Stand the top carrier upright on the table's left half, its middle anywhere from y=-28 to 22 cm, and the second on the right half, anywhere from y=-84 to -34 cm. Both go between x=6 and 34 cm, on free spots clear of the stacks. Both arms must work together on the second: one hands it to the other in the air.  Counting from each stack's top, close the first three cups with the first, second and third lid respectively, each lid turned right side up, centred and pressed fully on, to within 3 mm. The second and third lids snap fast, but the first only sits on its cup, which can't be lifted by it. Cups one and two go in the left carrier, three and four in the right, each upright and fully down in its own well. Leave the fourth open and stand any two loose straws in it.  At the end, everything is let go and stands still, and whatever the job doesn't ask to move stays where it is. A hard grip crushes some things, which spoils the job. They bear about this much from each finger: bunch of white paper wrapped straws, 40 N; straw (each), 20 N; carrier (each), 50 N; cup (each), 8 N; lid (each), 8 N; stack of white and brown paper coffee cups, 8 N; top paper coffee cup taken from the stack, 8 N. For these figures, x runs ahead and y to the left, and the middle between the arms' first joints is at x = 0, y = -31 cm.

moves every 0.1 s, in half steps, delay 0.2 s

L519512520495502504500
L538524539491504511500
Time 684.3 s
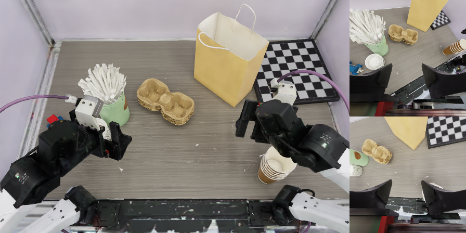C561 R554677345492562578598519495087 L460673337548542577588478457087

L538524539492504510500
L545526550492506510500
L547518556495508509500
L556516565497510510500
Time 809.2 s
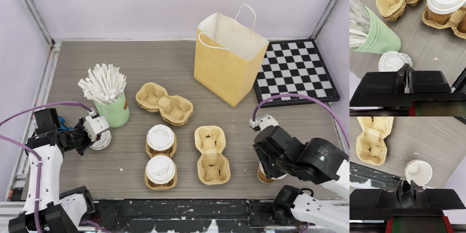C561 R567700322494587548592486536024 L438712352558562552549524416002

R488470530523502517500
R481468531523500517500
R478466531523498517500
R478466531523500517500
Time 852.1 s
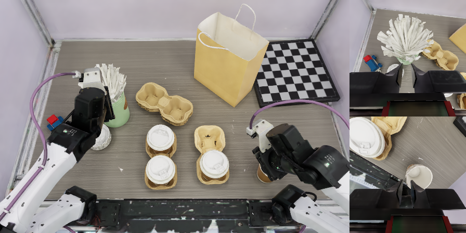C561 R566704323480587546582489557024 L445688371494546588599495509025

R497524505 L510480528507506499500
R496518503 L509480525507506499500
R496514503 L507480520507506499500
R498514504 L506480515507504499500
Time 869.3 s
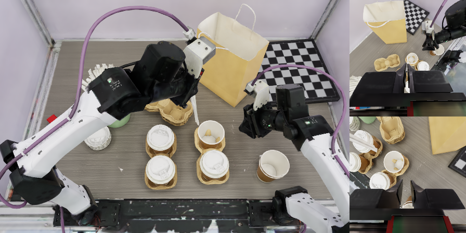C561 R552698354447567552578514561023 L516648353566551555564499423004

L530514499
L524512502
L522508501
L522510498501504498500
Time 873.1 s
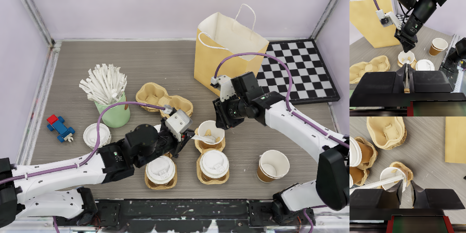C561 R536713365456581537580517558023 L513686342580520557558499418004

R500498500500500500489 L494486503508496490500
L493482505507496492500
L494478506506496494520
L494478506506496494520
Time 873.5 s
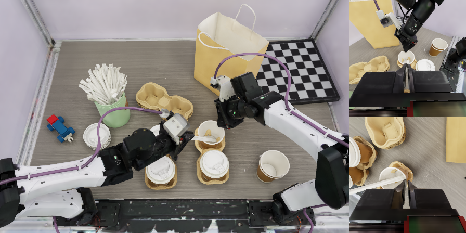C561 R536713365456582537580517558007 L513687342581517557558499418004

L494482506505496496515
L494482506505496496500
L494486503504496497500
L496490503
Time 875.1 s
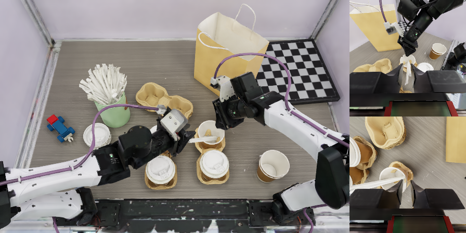C561 R536713365456582537580517558023 L512676342580512559559500420023

R505460498502500501500 L439450457
R505460498 L443466462496500507500
R516458491508502502500 L439472462494498506500
R524456486512504502500 L437476461493498508500
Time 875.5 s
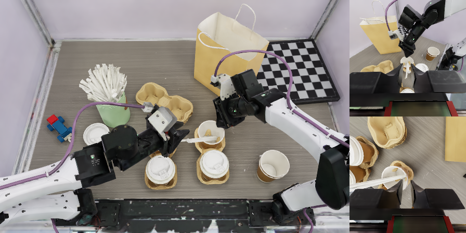C561 R537709364456582536580517558023 L505666336581509558558500419023

R530456482515506502500 L436478458493498508500
R545454472520508502500 L453482474494496506500
R562464461519510499500 L473494492494494506500
R566478459515512497500 L489506503493494508500
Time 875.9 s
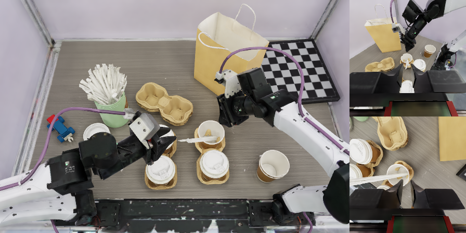C561 R538699362453576545580514559023 L496660329582508557557500418023

R570478456518512496500 L498512504493496508500
R568480460518510496500 L500504500494498503500
R568486460516510495500
R552496472510508494500 L502494501
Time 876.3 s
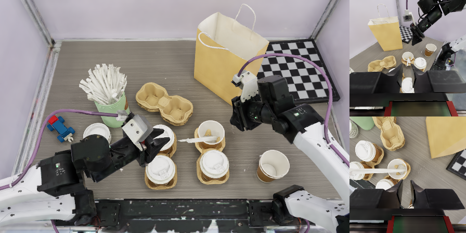C561 R547691356455568557583509555023 L494662329580511559559501419023

R540502477507506495500 L502494501
R536510481505504496500
R537514482503506495500
R533510482503504495500
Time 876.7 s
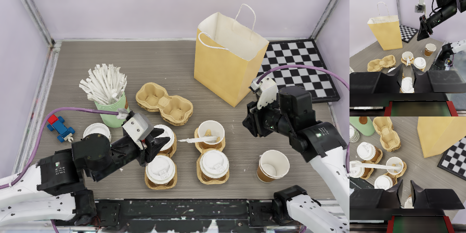C561 R555686351458561567586504551023 L494661329580513559559499419023

R522508485502500496500
R518510487501500498500
R515514490
R515514490499498497500
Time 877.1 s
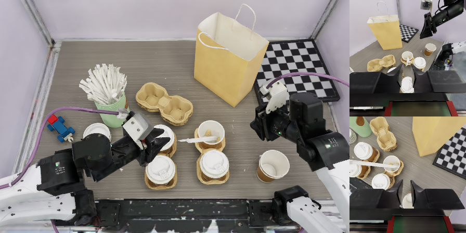C561 R558684349459558570587501549023 L494661329580513559559499419023

R513512489501498498500
R512512491
R507514492
R502518496
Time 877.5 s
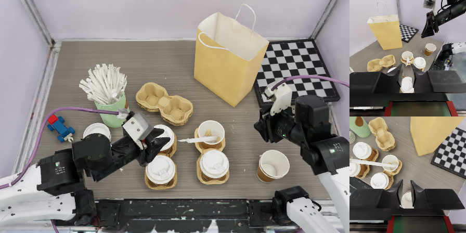C561 R560682348460556573588500548023 L494661329580513559559499419023

R500520500494496499500
R500520500
R500518500
R500518500
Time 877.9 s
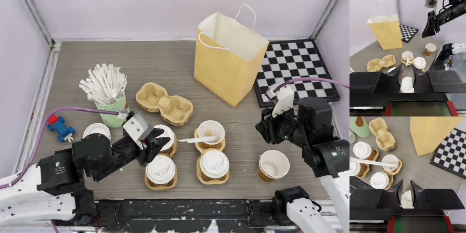C561 R560682347460556572587500549023 L494661329580513559559499419023

R501518503
R501514503
R499508502
hold
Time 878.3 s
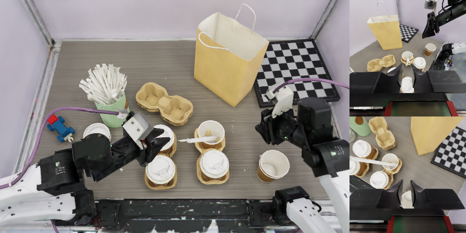C561 R561684347460558571587500549023 L494661329580513559559499419023

hold
hold
hold
hold
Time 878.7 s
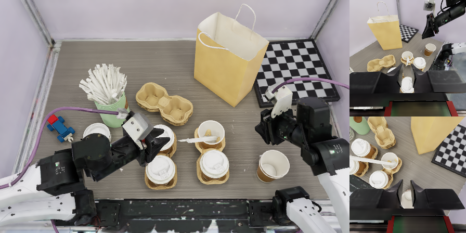C561 R561685347460559570587500550023 L494661329580513559559499419023

hold
hold
hold
hold
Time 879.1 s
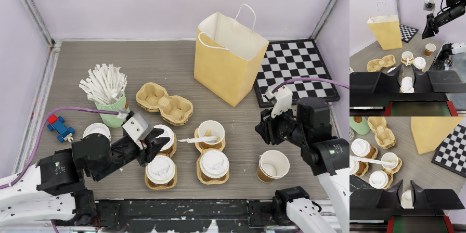C561 R561685347460559570587500550023 L494661329580513559559499419023

hold
hold
hold
hold
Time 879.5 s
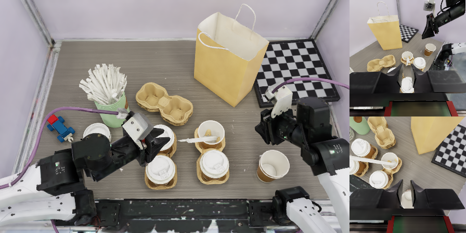C561 R561685347460559570587500550023 L494661329580512559559499419023

hold
hold
hold
hold
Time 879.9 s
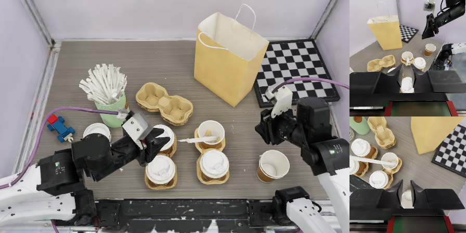C561 R561685347460559570587500550023 L494661329580512559559499419023

done
